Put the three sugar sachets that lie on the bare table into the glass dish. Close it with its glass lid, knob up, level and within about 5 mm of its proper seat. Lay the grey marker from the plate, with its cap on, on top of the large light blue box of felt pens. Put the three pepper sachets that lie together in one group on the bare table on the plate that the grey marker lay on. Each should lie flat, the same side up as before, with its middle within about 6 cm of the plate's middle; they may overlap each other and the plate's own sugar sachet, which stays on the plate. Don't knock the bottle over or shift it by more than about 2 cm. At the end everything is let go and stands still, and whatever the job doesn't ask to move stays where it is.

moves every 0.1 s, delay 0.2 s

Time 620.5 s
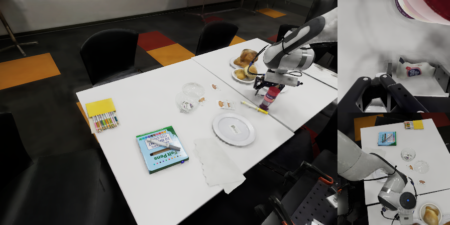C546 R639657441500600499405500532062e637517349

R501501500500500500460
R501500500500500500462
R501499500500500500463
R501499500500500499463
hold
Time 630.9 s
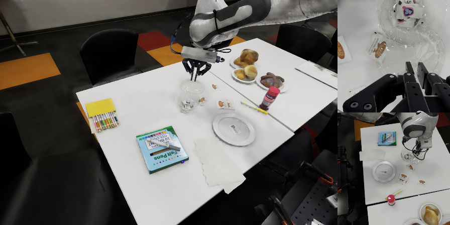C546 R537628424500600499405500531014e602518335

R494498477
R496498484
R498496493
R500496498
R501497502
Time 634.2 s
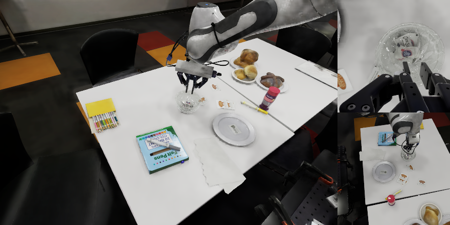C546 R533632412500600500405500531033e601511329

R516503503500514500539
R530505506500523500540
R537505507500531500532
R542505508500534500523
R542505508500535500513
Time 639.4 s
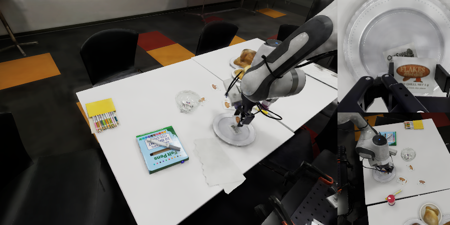C546 R587649380500600500502500600061e611493317

R501515500
R498505502
R499501502
hold
hold
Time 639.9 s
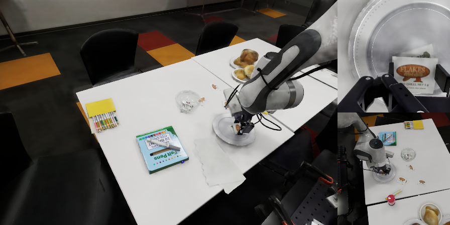C546 R588655379500600500502500600061e609496319

hold
R500500501500500500514
R500500501500500500511
R500499500500500500511
hold
R500491502
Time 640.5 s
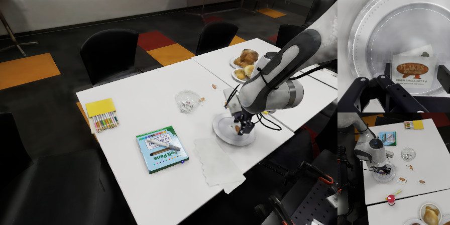C546 R588655379500600500502500600072e609495318

R500482503
R500473517
R501470528
R502481542
R501491546
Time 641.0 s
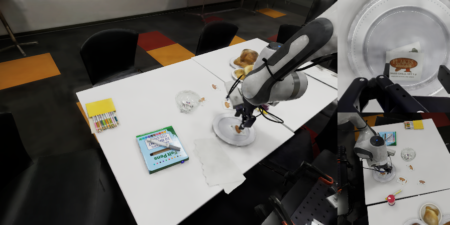C546 R588645386499600500502500600072e611494317

R500501552
R500503555
R499501548
R500501539
R499501526
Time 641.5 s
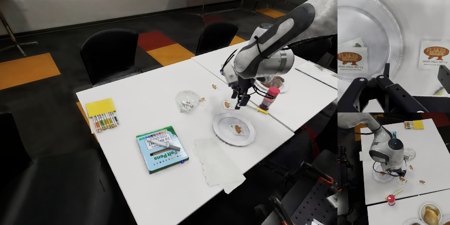C546 R588643412500600500502500600072e610499325

R499501518
R499501508
R499501503
hold
hold
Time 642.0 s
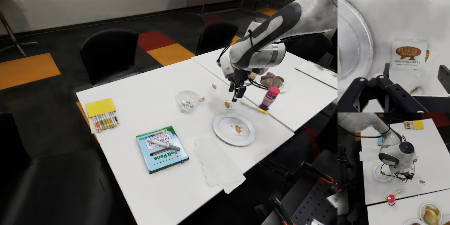C546 R587643420500600500502500600072e609505331

hold
R500514500500501500500
R500527500
R500532501
R498526502
R498514501
R499510501
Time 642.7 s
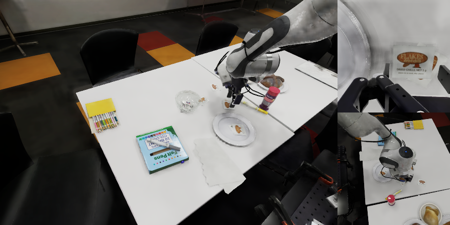C546 R588654419500600500503500600072e608510334

R500506501
R499504501
R499503500
R499503500
R500501500500500500479
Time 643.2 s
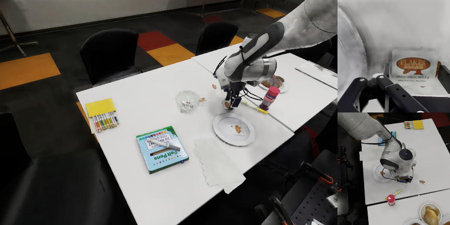C546 R587657420500600500503500600072e607513335

R500500500500500500479
R500499499500500500482
R500499496499500500489
R500500496499500500489
R500500497500500500489
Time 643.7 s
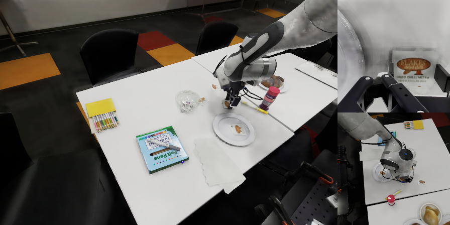C546 R587657420500600500503500600062e607513335

hold
hold
hold
hold
hold
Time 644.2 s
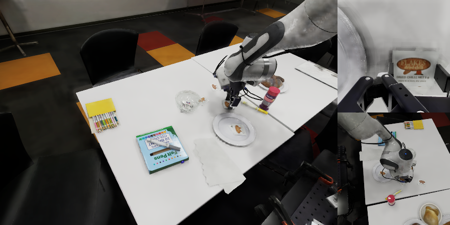C546 R587657420500600500503500600062e607511334

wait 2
R499488497
R498476494
R493468475
R489471458
R485486445
R484495445
R486503448
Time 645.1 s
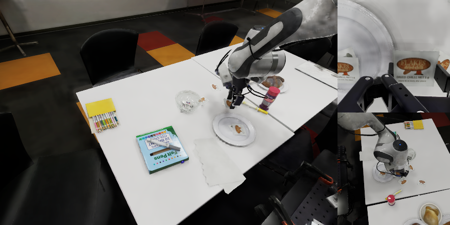C546 R582645404499600499503501600062e608501324

R486505451
R489514462
R492523472
R497523489
R497517499
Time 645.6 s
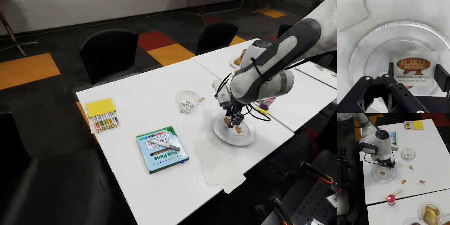C546 R576651380500600500503500600062e606495315

R498505504
R499501503
hold
hold
hold
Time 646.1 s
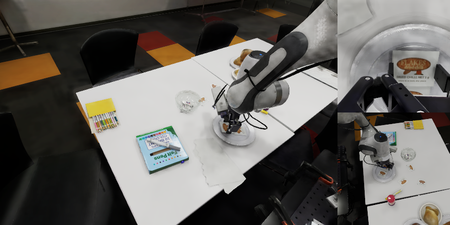C546 R576655380500600500503500600062e603498317

hold
R499499501500500500514
R499499501500500500511
R500499500499500500511
hold
R501488504
R501478506
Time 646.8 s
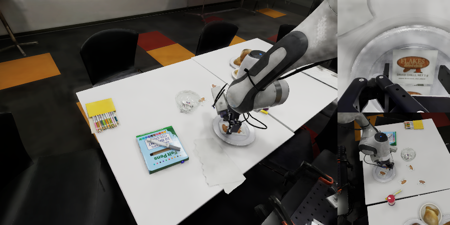C546 R576655380500600499503501600073e605497317

R506471518500490499500
R511474528500479499500
R517486543500469499500
R518494550499463500500
R517500555499461500500
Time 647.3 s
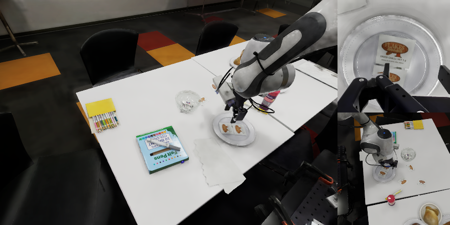C546 R579643392500600501474500597073e610495318

R516502557499461500500
R513502550499466500500
R512502543499471500500
R507502529500479500500
R505501521500486500500
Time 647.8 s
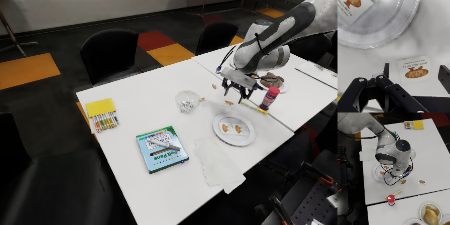C546 R588643419500600500420500560073e616502331

R501501508499493500500
R500501503
hold
hold
hold
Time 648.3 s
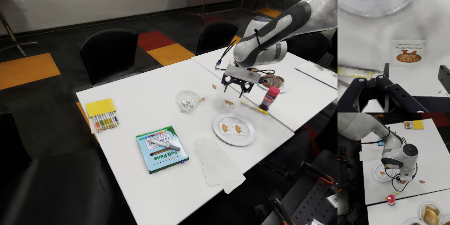C546 R589643424500600499413500549073e617506336

R500515497
R499528495501499500500
R499533497
R499526500
R500513501
R500509501
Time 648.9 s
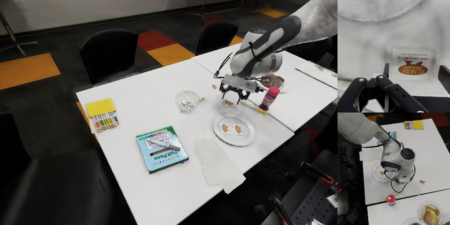C546 R589654422501600500413500548073e616510339

R500507500
R499505501
R499503501
R499502500
R500501500499500500478
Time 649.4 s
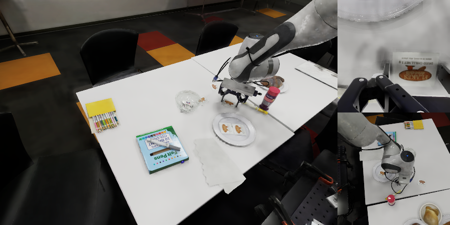C546 R589658423500600500413500548073e615513340

R500500500500500500478
R501499499499500500481
R503499498499500500489
R502499498499500500489
R501500499500500500489
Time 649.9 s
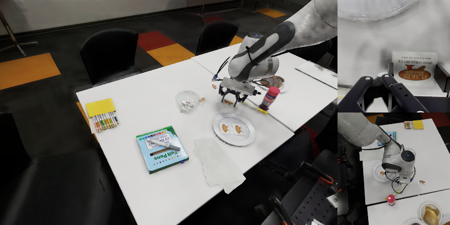C546 R588657423500600500412500548062e615513340

hold
hold
hold
hold
R499488496
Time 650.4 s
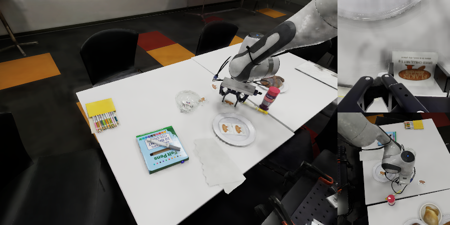C546 R589657423500600500413500548062e616511339

R498476493
R494468481500511500490
R492471471500521499490
R487485458500531499490
R485492454501538500490
R486497451501539500490
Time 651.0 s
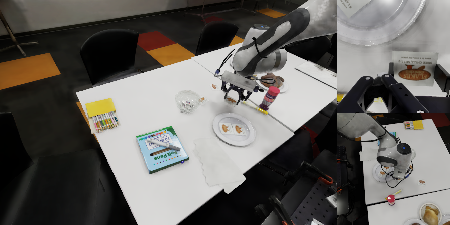C546 R585646411500600499430501572062e614502330

R486498450501539499490
R487502456501538499490
R488505464501537499490
R493514474501523500490
R493519479501508500490
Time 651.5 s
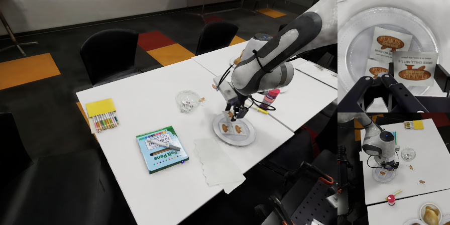C546 R578647386500600499496501600062e608496318

R497520490
R498516498
R498506503
R498501503
R498499502
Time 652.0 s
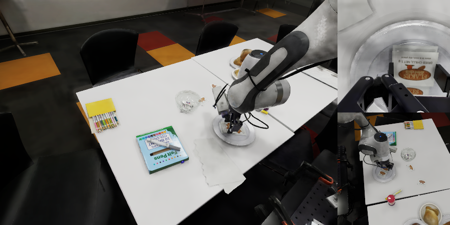C546 R577655380501600500503500600062e603498317

R498499502
hold
hold
hold
hold
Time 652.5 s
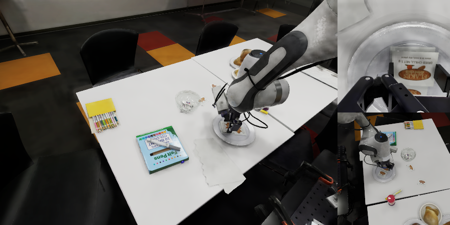C546 R576655381500600500503500600062e603498317

R500499500499500500514
R500499500500500500511
R500498500500500500511
hold
R501488498
R502478497
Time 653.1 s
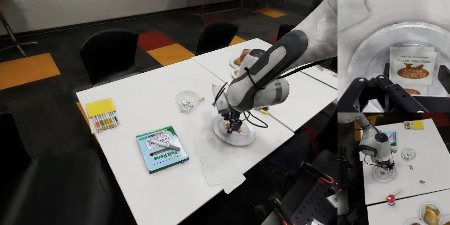C546 R576654381500600500503500600073e605496315

R503457494
R504446492
R505446492
R506455493
R505472496
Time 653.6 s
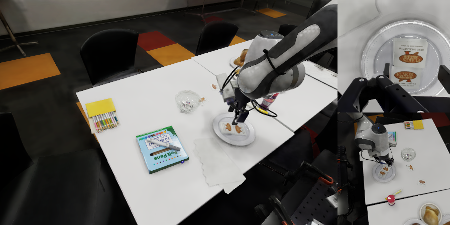C546 R577633379499600500503500600073e613487307

R502480496
R501492498
R502498499
R502501500
hold
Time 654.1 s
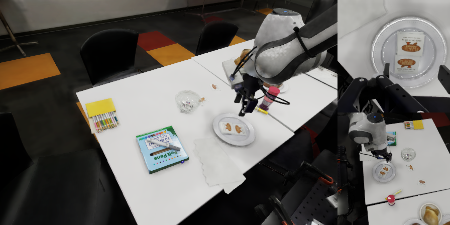C546 R578624378500600500503500600073e622481301

hold
hold
hold
hold
hold
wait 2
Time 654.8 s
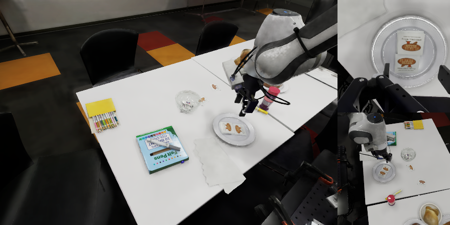C546 R578624378500600500503500600073e622481301

hold
hold
hold
hold
hold
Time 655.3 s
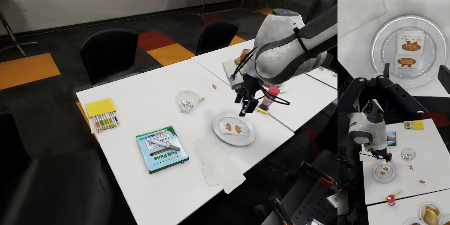C546 R578624378500600500503500600073e622481301

hold
hold
hold
hold
hold
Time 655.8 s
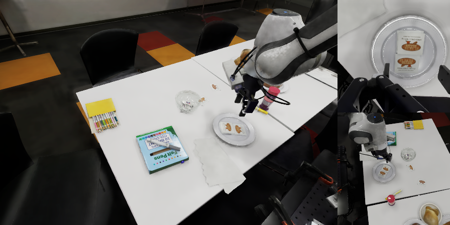C546 R578624378500600500503500600073e622481301

done
